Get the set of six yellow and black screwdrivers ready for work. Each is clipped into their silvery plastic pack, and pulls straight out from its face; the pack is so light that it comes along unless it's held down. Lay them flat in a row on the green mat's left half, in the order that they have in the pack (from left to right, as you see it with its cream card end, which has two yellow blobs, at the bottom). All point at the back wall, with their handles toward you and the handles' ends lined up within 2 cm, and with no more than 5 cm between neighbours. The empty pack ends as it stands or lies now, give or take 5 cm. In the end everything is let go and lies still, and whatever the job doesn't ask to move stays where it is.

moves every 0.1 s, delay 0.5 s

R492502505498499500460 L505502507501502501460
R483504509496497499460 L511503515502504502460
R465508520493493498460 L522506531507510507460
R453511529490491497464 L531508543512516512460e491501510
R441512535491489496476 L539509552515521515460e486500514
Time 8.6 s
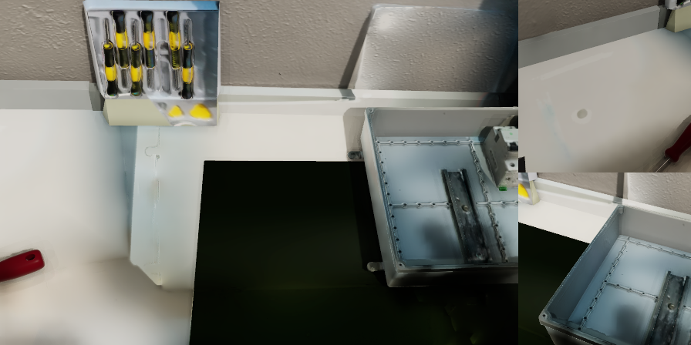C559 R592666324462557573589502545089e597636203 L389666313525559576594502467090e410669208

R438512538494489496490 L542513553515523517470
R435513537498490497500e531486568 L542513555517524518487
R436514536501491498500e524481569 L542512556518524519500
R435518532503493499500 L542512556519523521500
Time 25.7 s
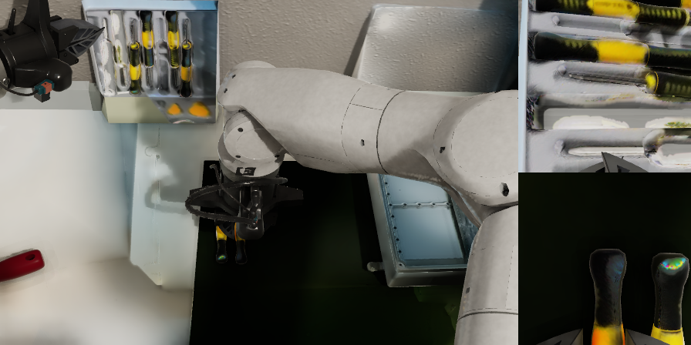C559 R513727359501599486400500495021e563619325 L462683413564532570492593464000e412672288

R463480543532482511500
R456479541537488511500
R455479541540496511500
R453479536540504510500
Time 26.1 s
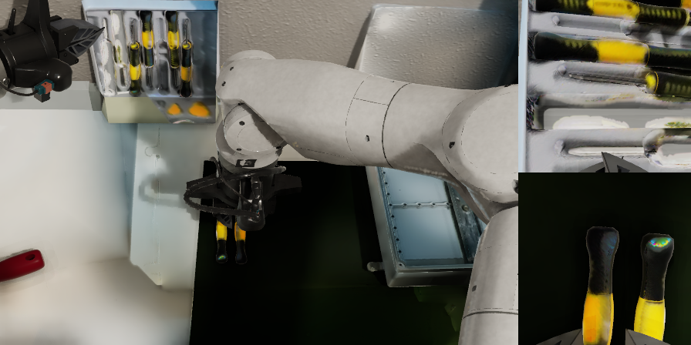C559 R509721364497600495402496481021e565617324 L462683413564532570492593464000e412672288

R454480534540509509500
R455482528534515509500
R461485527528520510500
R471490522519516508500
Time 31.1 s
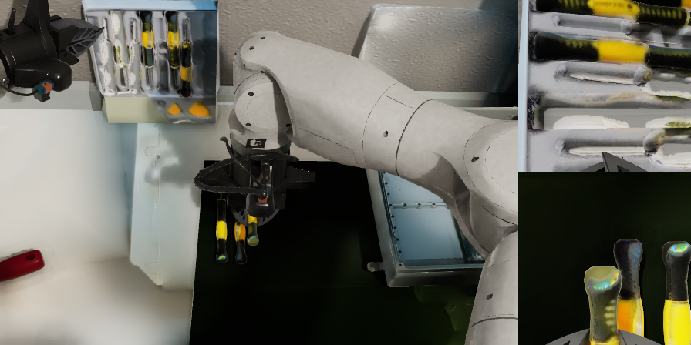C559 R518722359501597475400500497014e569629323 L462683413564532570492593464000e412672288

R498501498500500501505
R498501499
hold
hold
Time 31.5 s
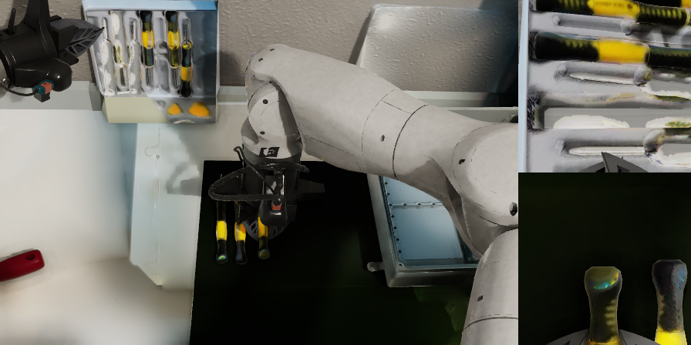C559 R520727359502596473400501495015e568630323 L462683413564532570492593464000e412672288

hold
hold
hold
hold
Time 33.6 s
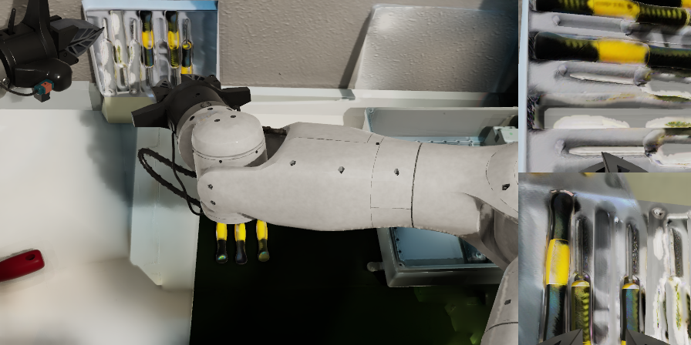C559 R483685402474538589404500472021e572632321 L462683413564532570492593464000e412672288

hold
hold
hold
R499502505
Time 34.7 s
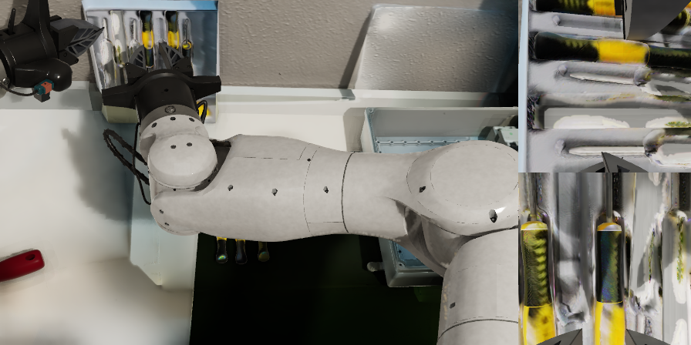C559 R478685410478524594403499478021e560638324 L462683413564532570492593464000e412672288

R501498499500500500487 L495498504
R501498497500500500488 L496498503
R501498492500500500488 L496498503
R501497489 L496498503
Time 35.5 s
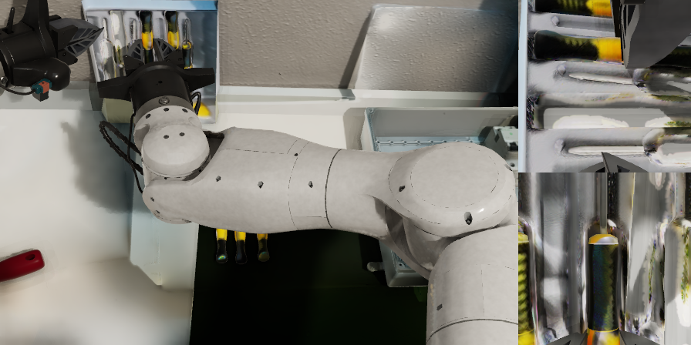C559 R476686412478525594403500478013e557639324 L462683413565532569492593464000e412672289

R501498501
R501498501
hold
hold
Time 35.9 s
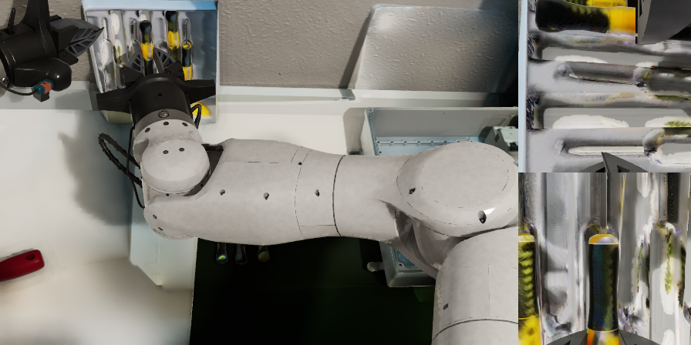C559 R477686407478525594403500477013e559639324 L462683413564532570492593464000e412672288

hold
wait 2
R503499492496497505490
R507499484493494510490
R524499473484492521490
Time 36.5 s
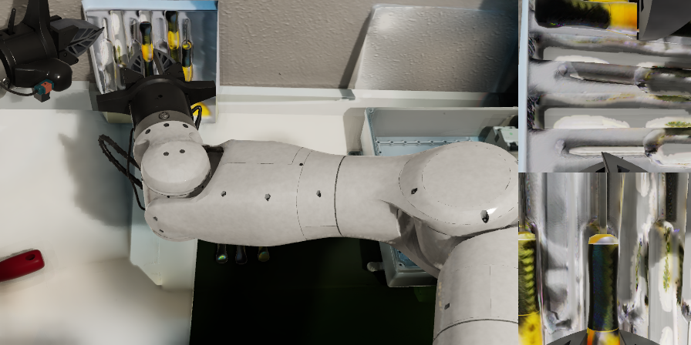C559 R477686407478525594403500478013e562639323 L462683413564532570492593464000e412672288

R536501463476490531490
R551501460469496537490
R556503458465500539490
R555503461465508539490
R555507464463514537490
R546510466464519535490
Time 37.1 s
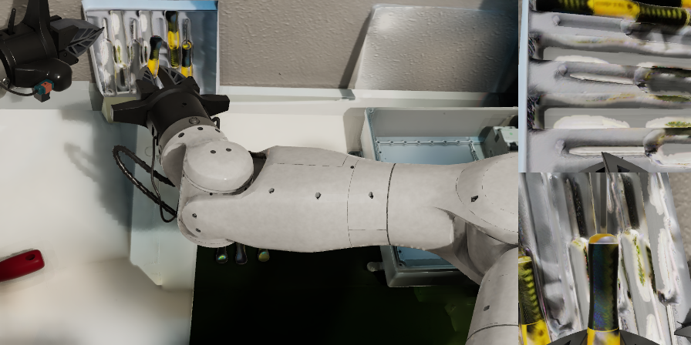C559 R483686397458535584411467469013e579638316 L462683413564532570492593464000e412672288

R545511472464524532490
R536514474465526530490
R533514478466529529490
R526517479467531527490
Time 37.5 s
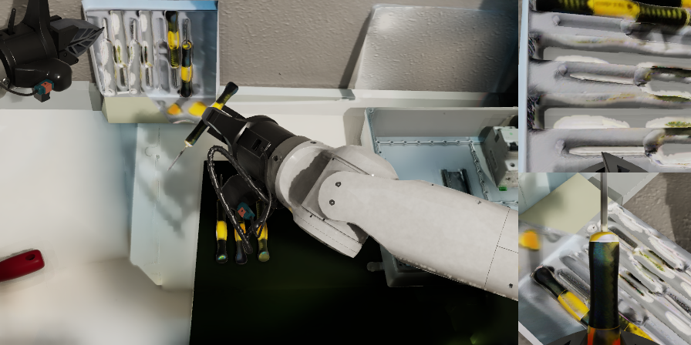C559 R504688380440546565445417508013e604638296 L462683413564532570492593464000e412672288

R523518482468533525490
R516520485468535523490
R513521488468536521490
R506521490470535517490
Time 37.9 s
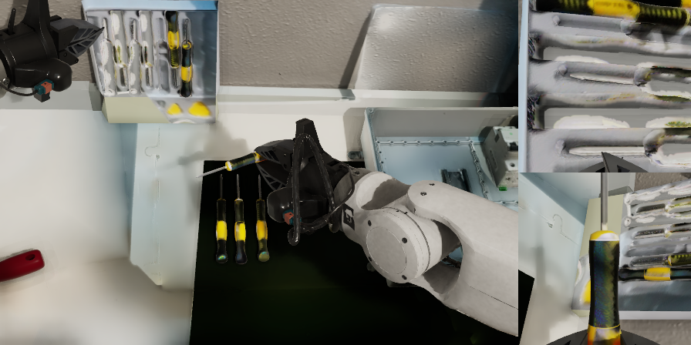C559 R519694369442552563500423564013e613636281 L462683413564532570492593464000e412672288

R502521492471534514490
R496522495472533510490
R496523498472532506490
R492526499470531500490
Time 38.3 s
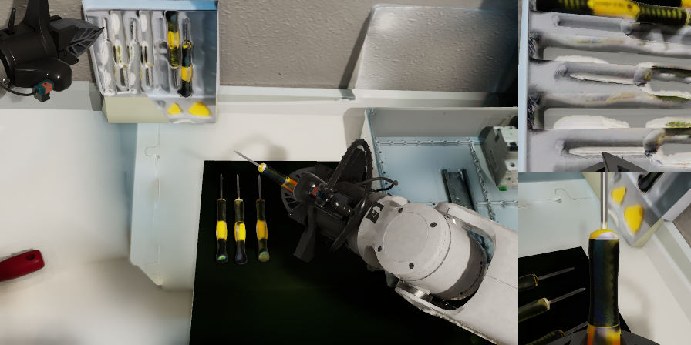C559 R528702363456564562559468574013e614636278 L462683413564532570492593464000e412672288

R492528502469530494490
R489527503473521491490e453513552
R490528503478513489490e454504546
R497524503488506492490
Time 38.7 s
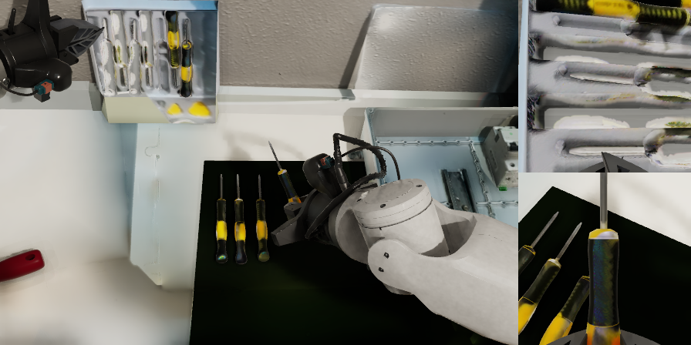C559 R529711360474583549591505540013e608643287 L462683413564532570492593464000e412672288

R496518502497501498490
R500510500499500500514
R499505498499500500508e499494504
R498502500500500500505e499493504
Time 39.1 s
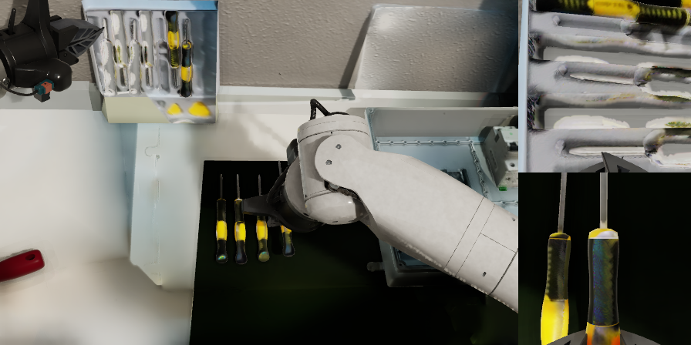C559 R527723360497599517600502506013e595649302 L462683413564532570492593464000e412672288

hold
hold
hold
hold
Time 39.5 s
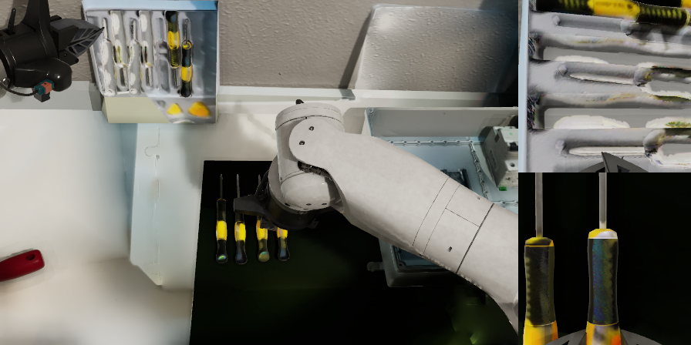C559 R527728360499599514600500505023e590650306 L462683413564532570492593464000e412672288

hold
R500493498
R500486498
R494479507506499501500
R489477516511498502500
R477473528517497502500e496487509
R469470538521497503500e490487513
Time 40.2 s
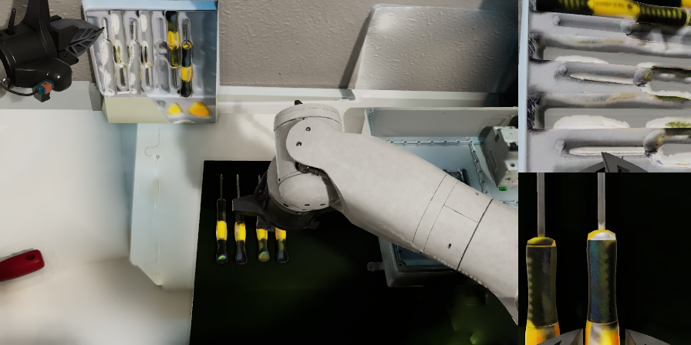C559 R526727360499599514600500505021e590648307 L462683413564532570492593464000e412672288

R461467540523496502500
R460467539522496502500
R458465538523497502500
R460464539524499502500
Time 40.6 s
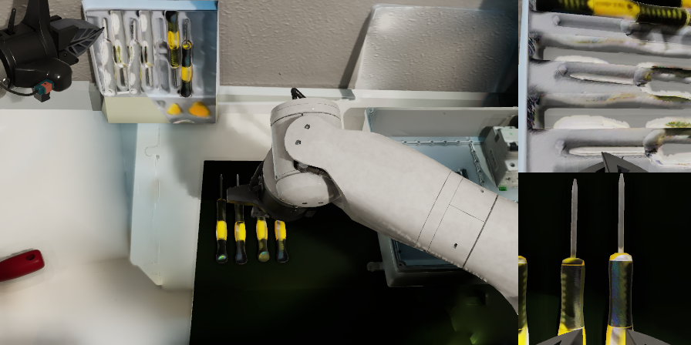C559 R522718367497596528600501506021e589646309 L462683413564532570492593464000e412672288

R459463536525500501500
R460462536526501501500
R464465532525502501500
R468469530524503500500
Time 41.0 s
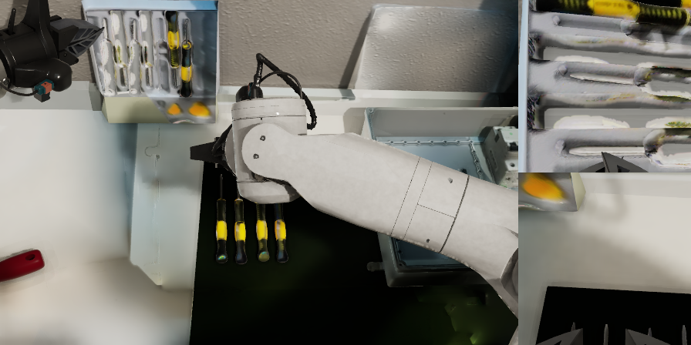C559 R507704384493581558599501511021e582644314 L462683413564532570492593464000e412672288

R478481523518502499500
R486491517513502499500
R496498509506501500500
R498501501
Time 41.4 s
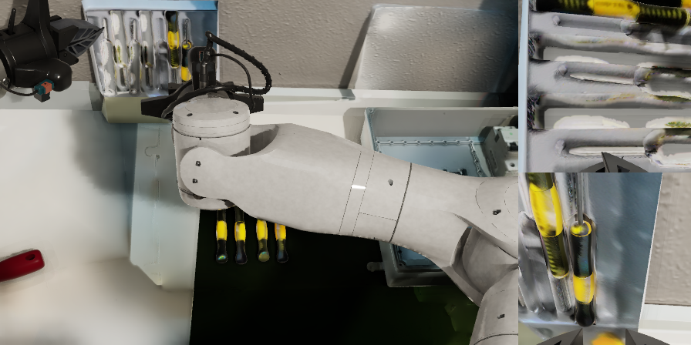C559 R492689399493554584600499509021e571645319 L462683413564532570492593464000e412672288

hold
hold
hold
R500505508
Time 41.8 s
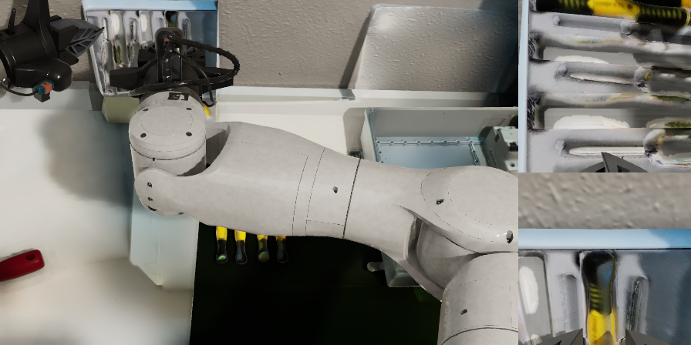C559 R485683407496535593600497506021e562645321 L462683413564532570492593464000e412672288

R500509517
R501509519 L500500501
R500508516
R499504509500501499480 L497499502
R499502502500501499480 L493498504
R499500497500500500487 L494498504
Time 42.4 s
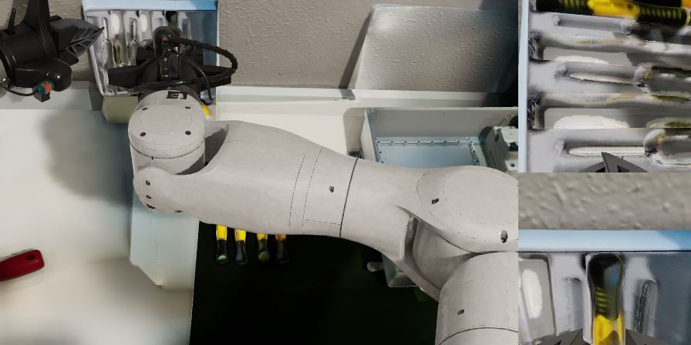C559 R485684410495536593600498506021e561646322 L462683413564532570492593464000e412672288

R500500495500500500487 L495498504
R500500491500500500487 L495498504
R500499488 L495498504
R500499485 L498499502
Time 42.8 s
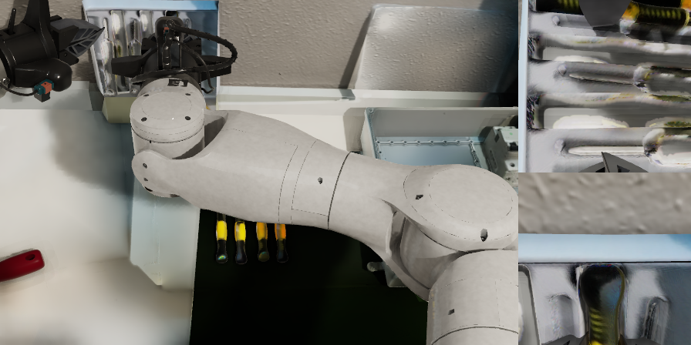C559 R485686414496536593600497505014e559646322 L462683413565532569492593464000e412672289

R501499484 L501500499
R501500490
R501500497
hold
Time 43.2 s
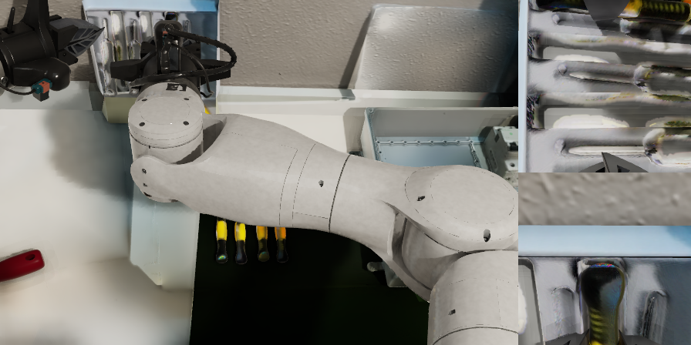C559 R485686411496536593600497505014e560646322 L462683413565532568492593464000e412672289

hold
hold
hold
R504500492500493501490
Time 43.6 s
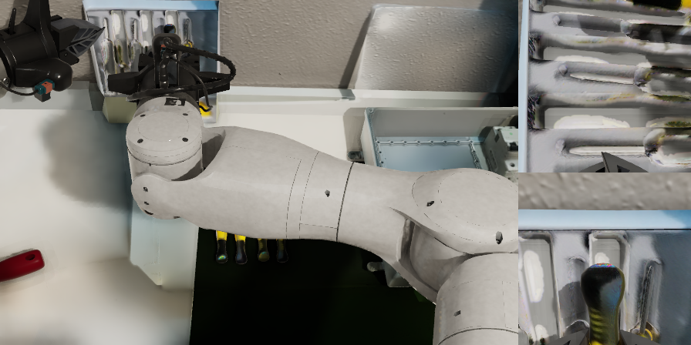C559 R485686407496536593600497506014e562646321 L462683413564532569492593464000e412672288

R508500484499485502490
R525503472500473498490
R536503463502463494490
R553509459504460486490
R557510458507459481490
R558514460511460474490
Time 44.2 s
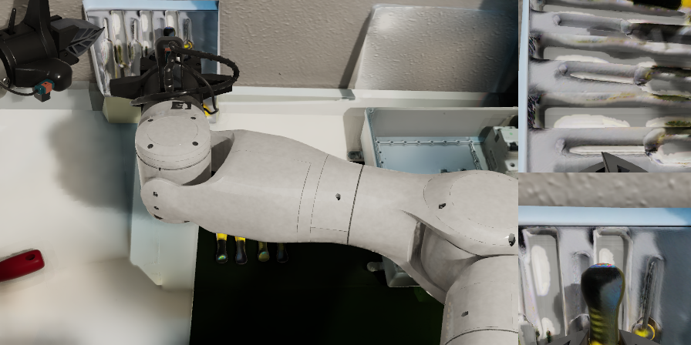C559 R486686404485537592599499516014e571644317 L462683413564532570492593464000e412672288

R557517463515460470490
R550519468517462468490
R547520474518464466490
R536520477518465464490
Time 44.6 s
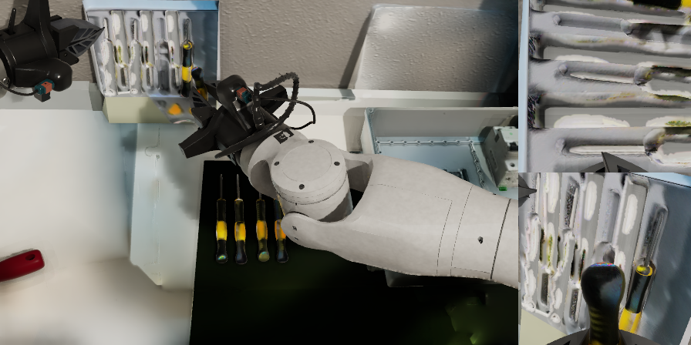C559 R500688387441538571570481568014e599635303 L462683413564532570492593464000e412672288

R532520482518466463490
R523521484516466462490
R518522486515466461490
R509522488513465460490
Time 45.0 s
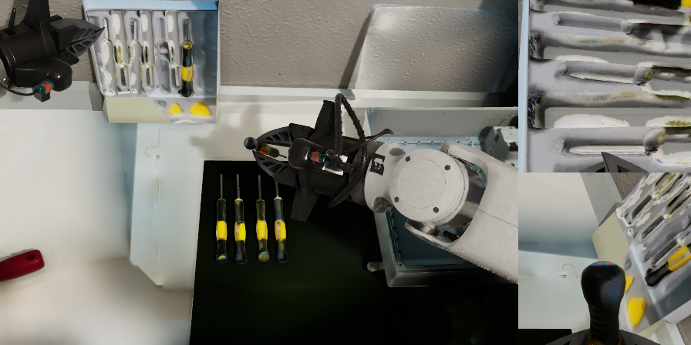C559 R519696371428555542504443582014e611627289 L462683413564532570492593464000e412672288

R507524491511467458490
R502526494508469456490
R499528495505471455490
R496529497503477462490
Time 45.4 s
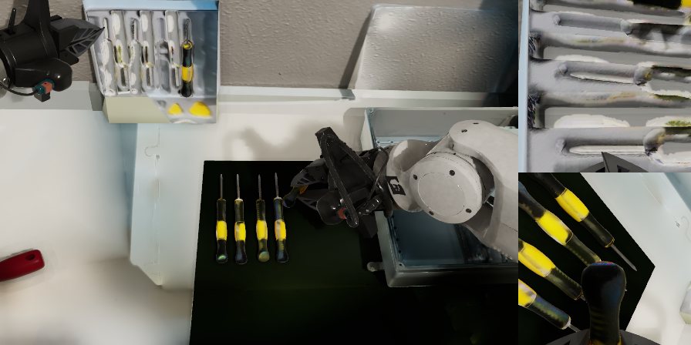C559 R531706364451582528435444551014e609622291 L462683413564532570492593464000e412672288

R496530499501484470490e448511539
R499526499500493484490e470515521
R496519500500498496490
R500509502501500500514
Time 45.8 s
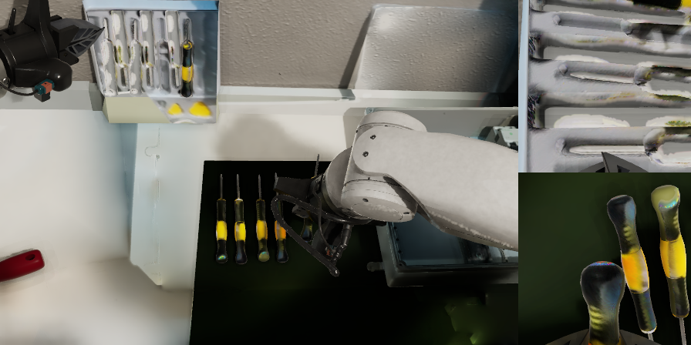C559 R535717361497596526400495509014e597619305 L462683413564532570492593464000e412672288

R500504500500500500508
R500500501500500500505
hold
hold
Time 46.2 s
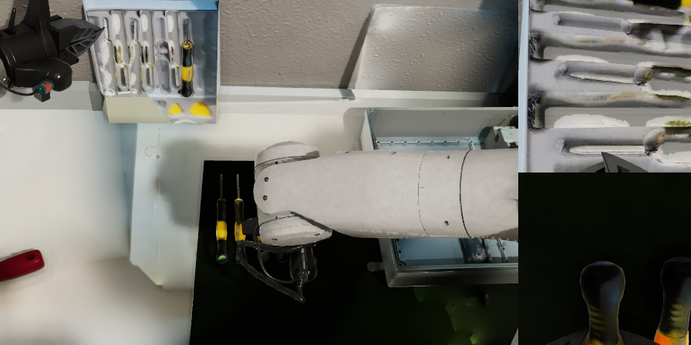C559 R534726361519594529402521495014e583621317 L462683413564532570492593464000e412672288

hold
hold
hold
hold
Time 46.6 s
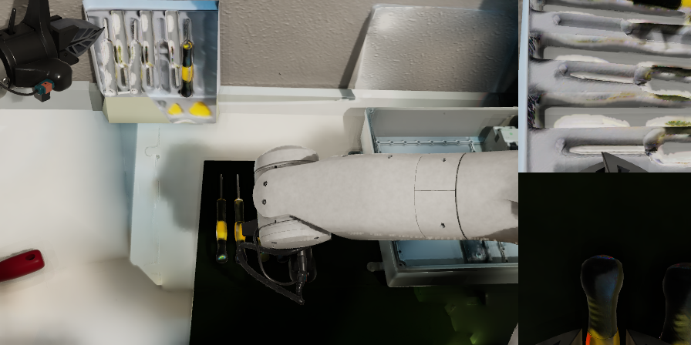C559 R534727361519594529402521495021e583621317 L462683413564532570492593464000e412672288

R498493498
R497486496
R489482506507495502500
R483483516514490504500
R471483529521488506500
R462483539526488507500
R455482542527491507500
R454483541527493507500
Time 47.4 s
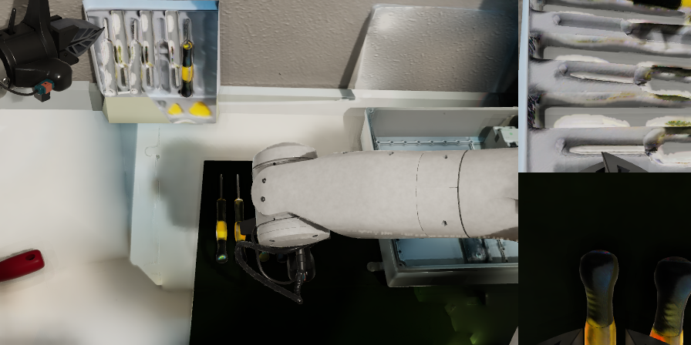C559 R532723362517593533402520493021e583620317 L462683413564532570492593464000e412672288

R452479543528497509500
R453479541528500509500
R455480538526503509500
R458482536524505510500
